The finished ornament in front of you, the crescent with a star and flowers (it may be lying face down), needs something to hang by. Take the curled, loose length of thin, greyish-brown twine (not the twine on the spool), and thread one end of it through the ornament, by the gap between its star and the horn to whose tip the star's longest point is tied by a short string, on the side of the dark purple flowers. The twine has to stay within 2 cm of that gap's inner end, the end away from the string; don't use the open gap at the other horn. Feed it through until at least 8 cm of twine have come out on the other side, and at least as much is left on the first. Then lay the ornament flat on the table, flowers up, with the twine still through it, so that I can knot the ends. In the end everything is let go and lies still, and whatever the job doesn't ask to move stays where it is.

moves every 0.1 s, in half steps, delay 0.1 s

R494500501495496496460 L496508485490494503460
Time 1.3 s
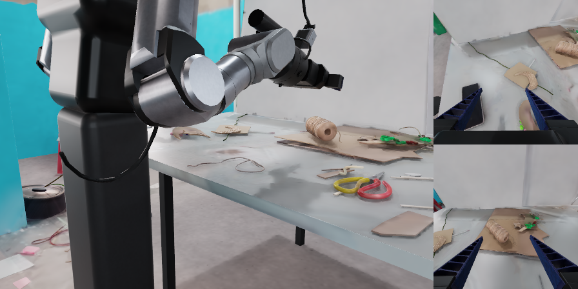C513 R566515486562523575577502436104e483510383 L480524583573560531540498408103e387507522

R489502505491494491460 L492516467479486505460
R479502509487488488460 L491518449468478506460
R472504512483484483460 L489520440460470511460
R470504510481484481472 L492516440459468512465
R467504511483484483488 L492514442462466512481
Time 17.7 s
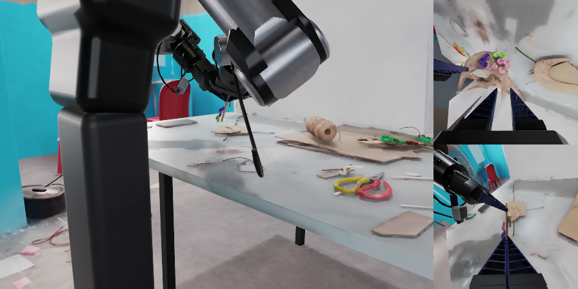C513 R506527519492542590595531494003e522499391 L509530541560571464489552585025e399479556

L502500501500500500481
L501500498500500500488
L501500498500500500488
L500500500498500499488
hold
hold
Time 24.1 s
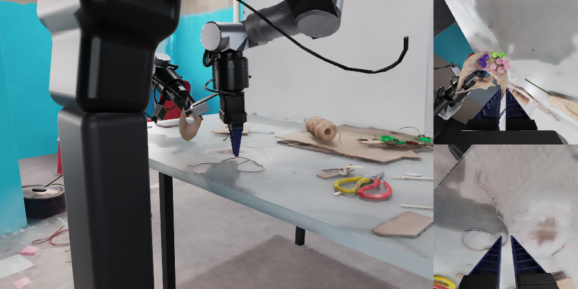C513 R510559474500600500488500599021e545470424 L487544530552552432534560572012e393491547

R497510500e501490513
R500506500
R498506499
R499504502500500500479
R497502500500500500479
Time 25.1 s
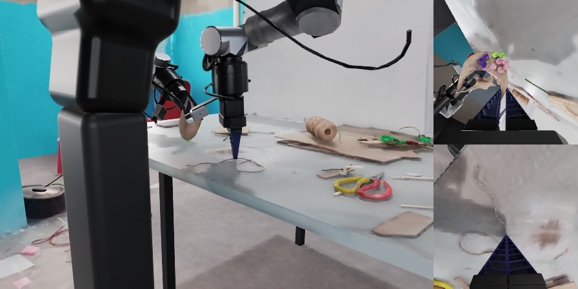C513 R509561474500600500488500599002e545469426 L487544530552552432534560572012e393491547

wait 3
R500486503
R501474506500502500499
R505466516501516508499
R508468523501530516499
R512474531503536517499
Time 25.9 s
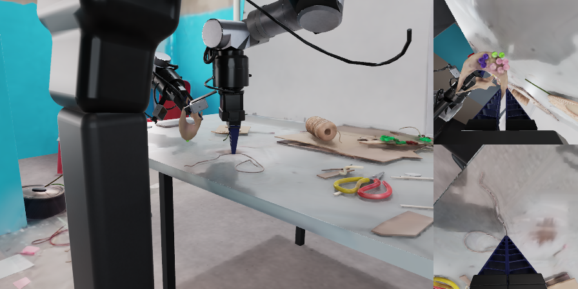C513 R509556475494600499499501600002e546467424 L487544530552552432534560572012e393491547

R510480530503538520499
R510486530505538521499
R512488531506538519499
R509490529506538519499
R509492529509540519499
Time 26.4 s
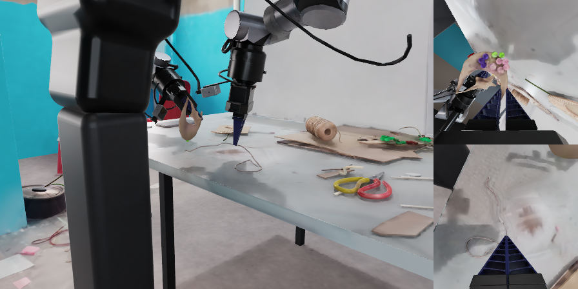C513 R509553481478597506528501596002e547466420 L487544530552552432534560572012e393491547

R509494529510540517499
R507496528510538517499
R506496529511538518499
R504496528513538517499
R503498527514538515499
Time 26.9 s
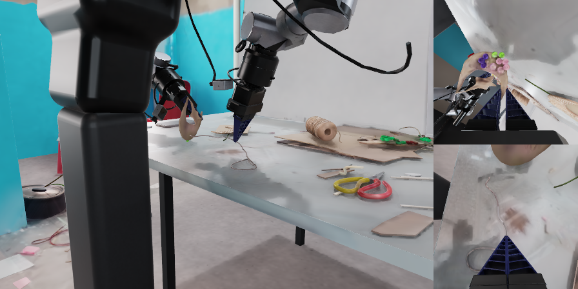C513 R510552488467591524559500581002e547469412 L487544530552552432534560572012e393491547

R500498527515536516499
R497498525517534515499
R496496526516534512499
R491496519511524508499
R493496512509516504499
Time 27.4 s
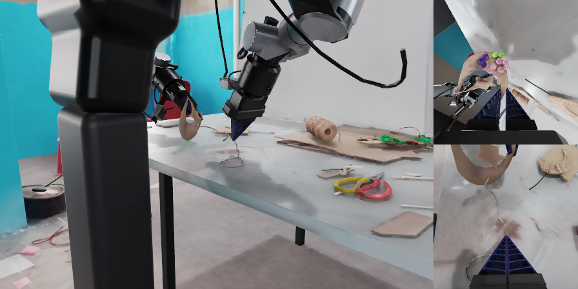C513 R508552494467583545581501559002e545473403 L487544530552552432534560572012e393491547

R500496507504508501499
R502496501
R503496502
R505496504
R505496504
R505496504
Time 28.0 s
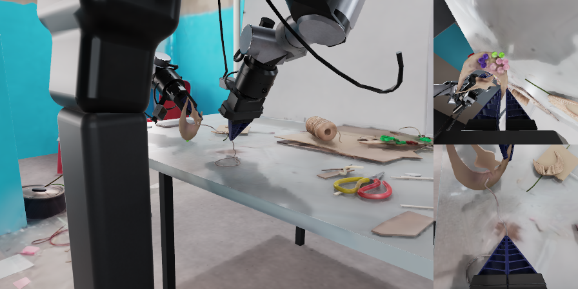C513 R507552495468581549584500554002e544474401 L487544530552552432534560572012e393491547

R503498502
hold
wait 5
R496506505
R491510513
R482506514
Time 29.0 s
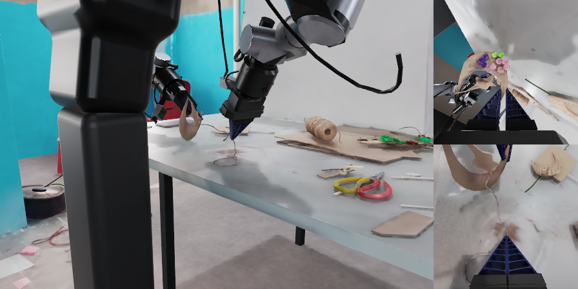C513 R508552496469581549584499554002e544475402 L487544530552552432534560572012e393491547

R482502511
R481498509
R481498509
R482498514
R486498519
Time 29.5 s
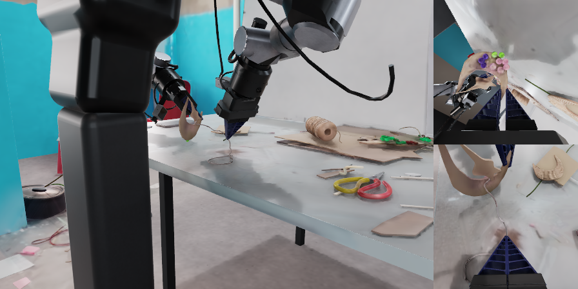C513 R505552499469581549584500554002e543477406 L487544530552552432534560572012e393491547

R489498519
R490498517
R483498513
R477498508
R469498505
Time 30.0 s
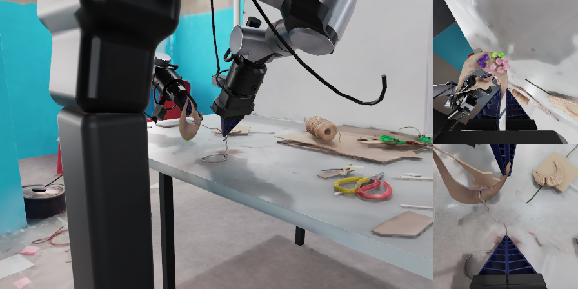C513 R502551504469581549584499554002e543479411 L487544530552552432534560572012e393491547

R464496506
R462496512
R459496515
R464496523
R466496530
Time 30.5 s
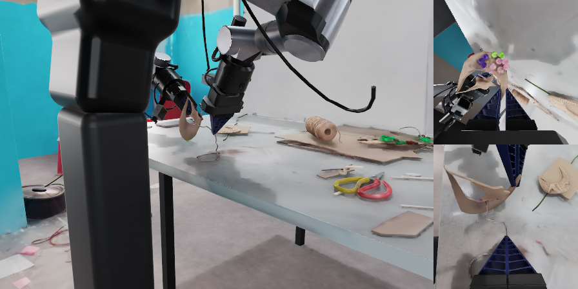C513 R494550508469581549584500554002e541481416 L487544530552552432534560572012e393491547

R471496533
R472496532
R483498520
R480500510
R475502507
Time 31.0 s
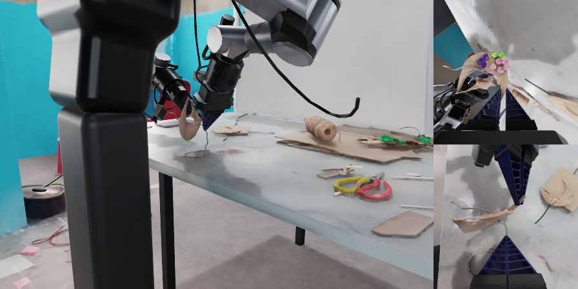C513 R489549514469581549584499554002e539483423 L487544530552552432534560572012e393491547

R475500507
R482496507
R482490511
R479488515
R481486516
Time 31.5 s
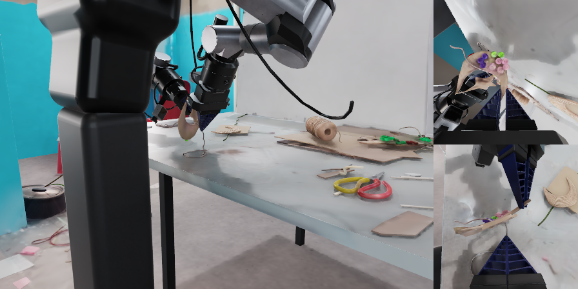C513 R486549515470582548584500554002e537484427 L487544530552552432534560572012e393491547

R483486517
R483484517e492508511
R484486515e491508509
R489488515
R493490512
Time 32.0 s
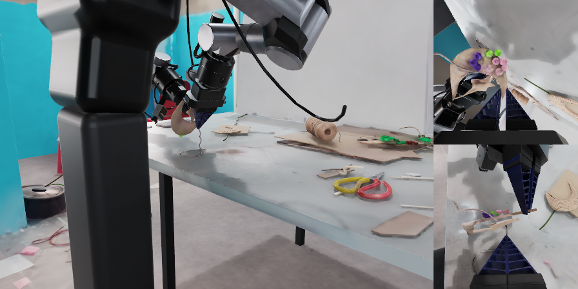C513 R484548516469582548584500554002e536485429 L487543530552552433534560572012e393491547

R495490511
R496492509
R496492509
R494492508
R495494506 L497502498
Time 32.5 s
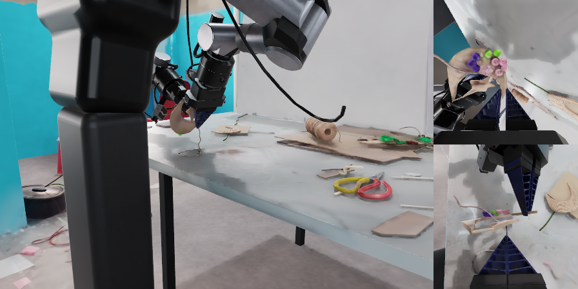C513 R483547517469582548584500554002e536485429 L487543531553552433533560573012e393491547

R498494506 L497502498
R499496504 L498502496
R498496503 L498502496
L496502495
L496502495
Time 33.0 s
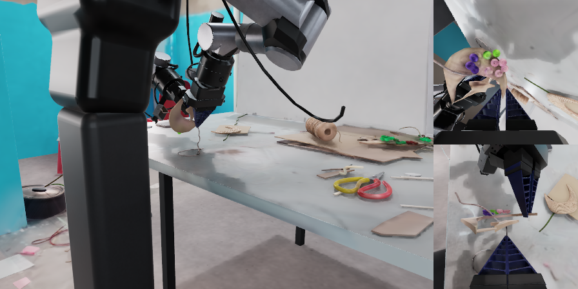C513 R483547517469582549584500554002e536485429 L487543531553552433533560573012e393491547

L496502495
L495502496
L495502496
L497502498
L497502498
L497502498
L498500503501496498490
L499498509505490496490
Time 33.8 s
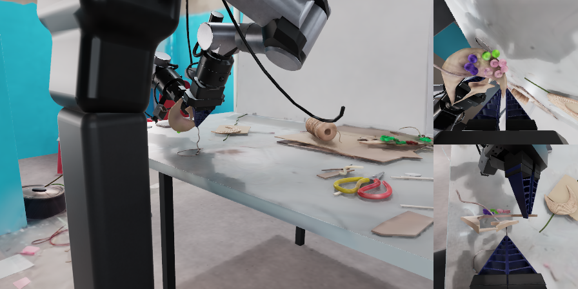C513 R483546518468581549584500554002e536485429 L487543531553552433533560573012e392490547

R501498498 L495496514509482494490
L494494515510476493490
R501500496 L492492514510474493490
R502502494 L492492514510476493490
R502502494 L495492511508482493490
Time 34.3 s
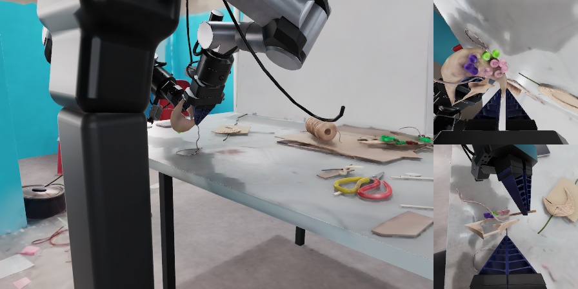C513 R483545519468581550584499554002e536485429 L486542533567553448522553582012e381489542

R500504493 L493492510508484493490
R503504492 L495492511509482494490
R503504492 L494492508508484496490
R503504492 L495492506505488496490
R501502496 L495494506505490496490
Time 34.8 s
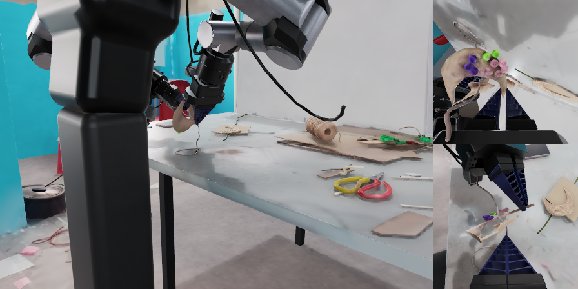C513 R483545518468581550584500554002e536485429 L485541535576552461512547587012e371488537

L497496508504494498490
L501496506
L502496507
L502496507
L501498508
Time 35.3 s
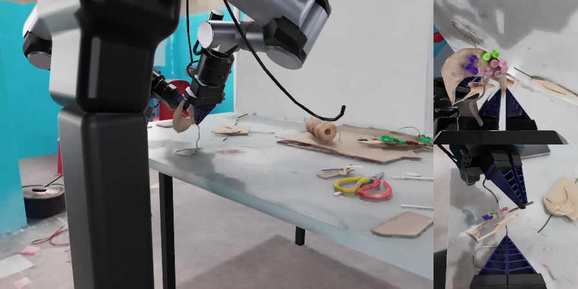C513 R483545518468581549584500554002e536485429 L484540535577552464510546588012e369487535

L501498506
L502500504
hold
hold
hold
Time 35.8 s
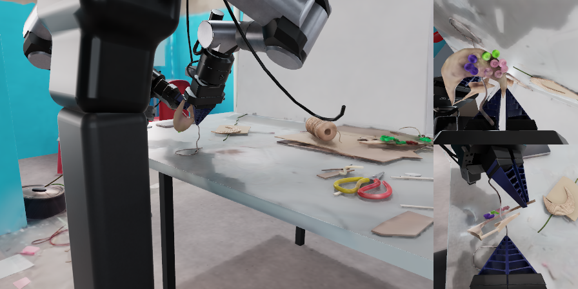C513 R483545518468581549584500554002e536484429 L484540536578552465510545589012e370487536

hold
L504500501500506500490
L509500501502512501490
L513500499502512501490
L512502497502510501490
L511504491502508501490
L511506488
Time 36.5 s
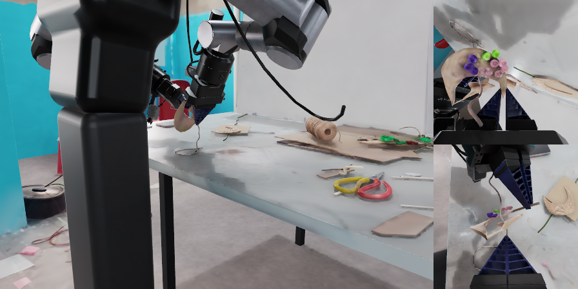C513 R483545518468581549584500554001e536484429 L487540536574554459517544588012e374488539

L508508486
L508508486
L509506484
L507502483
L506500485
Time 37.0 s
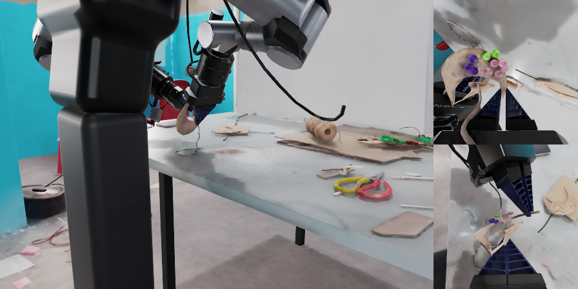C513 R483545518468581549584500554001e536484429 L489542533573554459517544588012e375489539

L505500486
L505500486
L504500488
L503500490
L504500491
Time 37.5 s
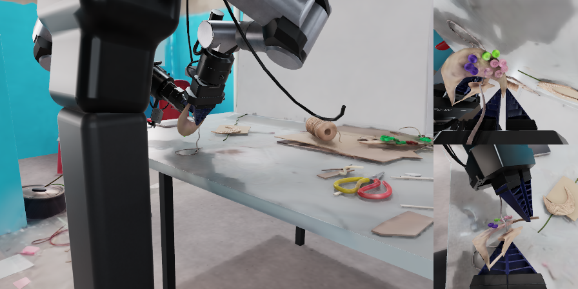C513 R483545518468581549584500554001e536484429 L489543531573554459517544588012e376490539

L503500492
L502498494
L501498496
hold
R500500500500500500514 L500500497
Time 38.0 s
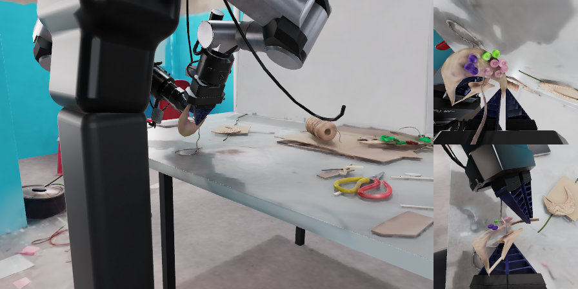C513 R483545518468581549584500554001e537484429 L490543530573554459517544588012e376490538

R500500500500500500514 L498500499
R512484487500500500511
R523468475
R540462469
R546466464
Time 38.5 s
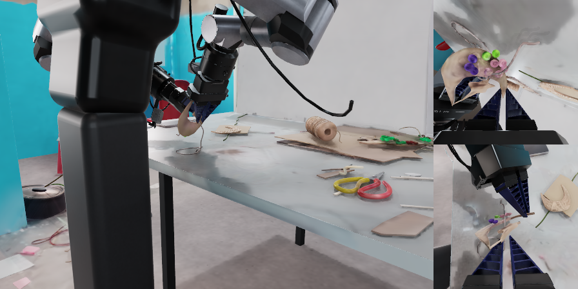C513 R487541513468582548584500555015e540481424 L490543530573554459518544588012e376490539

R553468462
R531478478
R534482478 L502502501504500505490
R544482467 L500504500507500508490
R560480462 L502500497509502509490
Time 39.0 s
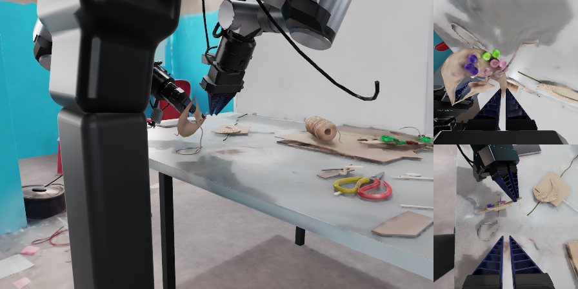C513 R497536505468582548584500555015e544475414 L490543530572556460516543589012e376489539

R535486479 L501500496505502506490
R535486479 L502500497511502508490
R545484469 L501506496515500516490
R562482463e500478443 L504502491517502517490
R538488478e497492463 L504500491513502509490
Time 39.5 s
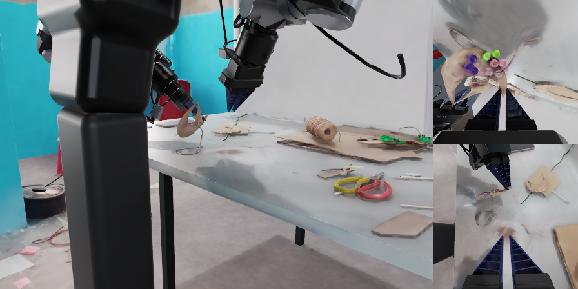C513 R510531496468581549583500555015e546467401 L490545530564569467510535593012e378484545

R539490477 L503500492513502509490
R549486467 L500506493517502515490
R564482463 L504504491518504516490
R541488478 L503502492511502508490
R535488483 L505502489516502512490
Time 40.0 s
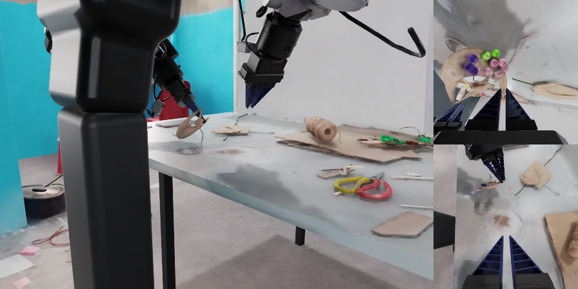C513 R520529488468582548583500555015e546462392 L490547530556579476508524597012e383483548

R535486476 L503510490525502520490
R532490484 L508500486518504513490
R512496497 L507504488518504516490
R502498504 L504514491526502522490
R503500502 L510512483528506523490e586536494
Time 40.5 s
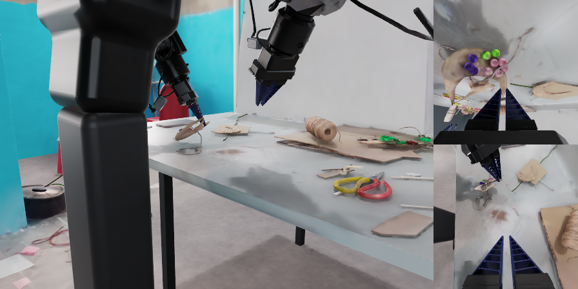C513 R525527484468581548584500555015e545459387 L490550529542590491505507600012e394487549

R503500502 L507514483528506526490
L510516490528504526490
L509516491525504523490
L505512496517502515490
L504510498513502512490
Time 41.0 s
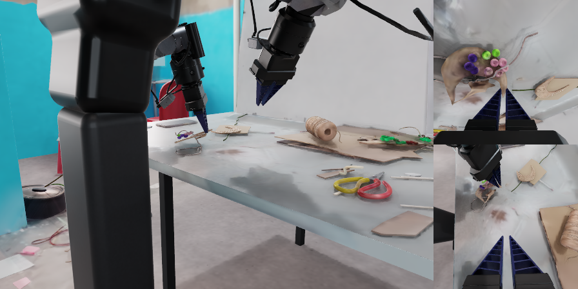C513 R526527485468581549584500554015e545459387 L491554526521597512509486599012e416493547

L502512501512502514490
L504510498513502512490e552484503
L504510501513500512490e551478505
L502504501509502509490
L502506501505502506490
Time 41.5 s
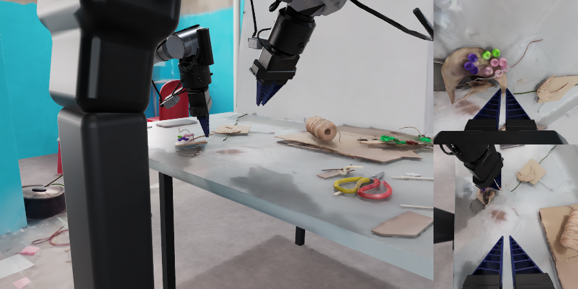C513 R526527485468581549584500554015e545459387 L491557525510597522512477596012e427492546

L502508501507500508490
L503506500505500506490e526482504
Le515480511
L501498506
hold
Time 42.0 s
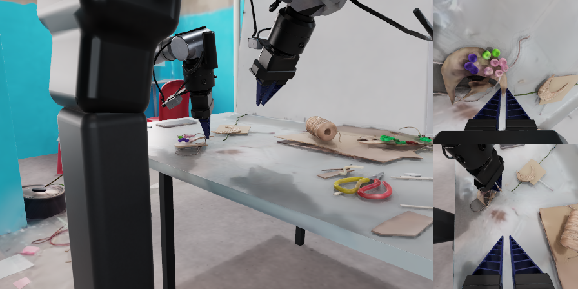C513 R526527485468581549584500554015e545459387 L491558525507597525513475596012e432490546

hold
hold
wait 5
L497496500496496495490
L495492504493490490490
L490488507489482485490
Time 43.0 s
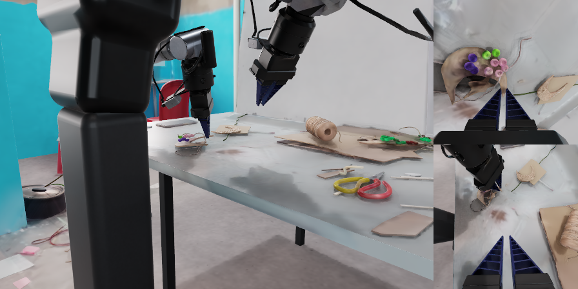C513 R526527485468581549584500554015e545459387 L491557525508597524511475596012e429489547

L489484509487478481490e450482528
L489484509485476479490e444478529
L486486509487478481490
L484488508487476481490
L484488508487476481490
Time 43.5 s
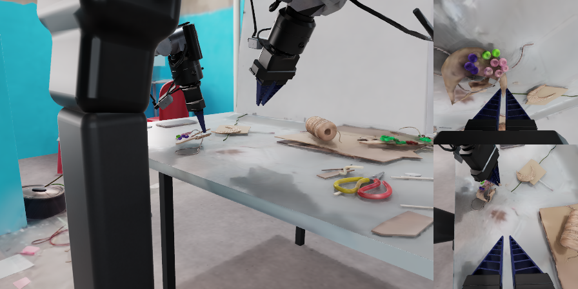C513 R526527485468581549584500554015e545459387 L488553528523596515485488598012e414487552

L485490507487474481490
L485490507487474481490e428526477
L484490505488476479490e423534466
L484492505488474479490
L481492506488476479490
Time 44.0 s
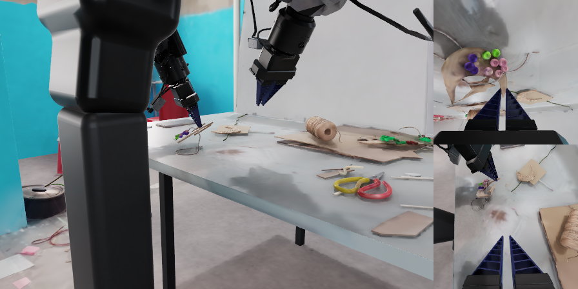C513 R526527485468581549584500554015e545459387 L485550530536592512464502593012e398490548

L482492507488478476490e416522449
L482492507487484473490e403520436
L484492505486488472490
L483490510487500473490
L484492508488508472490e416458469
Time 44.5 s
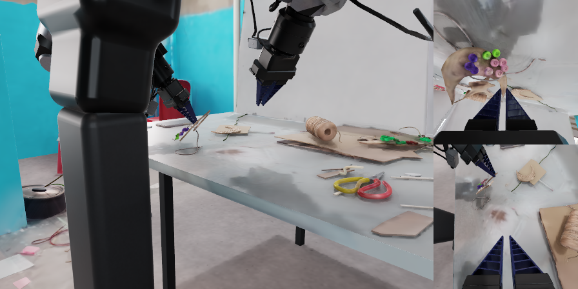C513 R526527485468581549584500554015e545459387 L483547531557582507456523587012e377490539

L483496513488514476490e436448486
L482500511487516481490
L488498513490520483490
L488500506491524486490
L494502501491526489490
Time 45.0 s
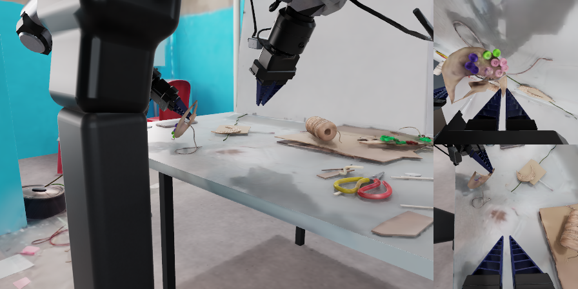C513 R526527485468581549584500554015e545459387 L480544531572568486478541588012e367473542

L495506511496516495490
L501508506501510498490
L502504501500510497490e559452538
L494500508500508497490e551450532
L487500518501510498490e541456522
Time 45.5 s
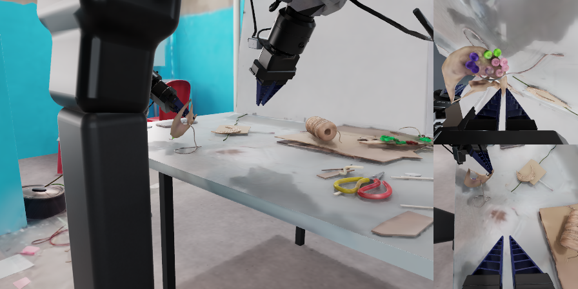C513 R526527485468581549584500554015e545459387 L480544530574562474493546588012e380456557

L493502510500512497490
L500502503498506499490
L499504504
hold
hold
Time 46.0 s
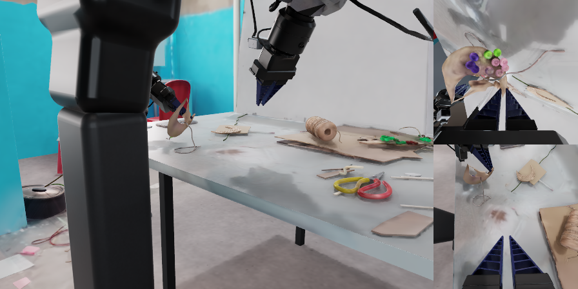C513 R526527485468581549584500554015e545459387 L479544531573561470497547588012e386451560

hold
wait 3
L503500500506504502490
L503500500509508504490
L507496498514516505490
L508500499517522507490
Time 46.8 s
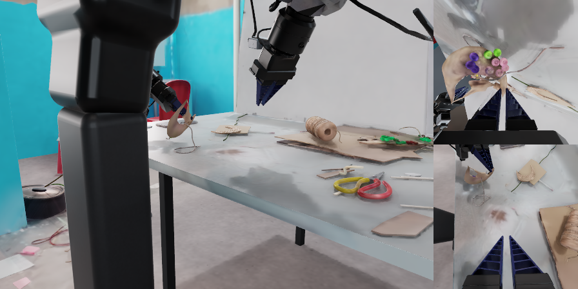C513 R526527485468581549584500554015e545459387 L480545532570565470500542591012e387449561

L511500498518524506490
L510502500520522507490
L509504501520522507490
L510502497520522507490
L507504500521520508490
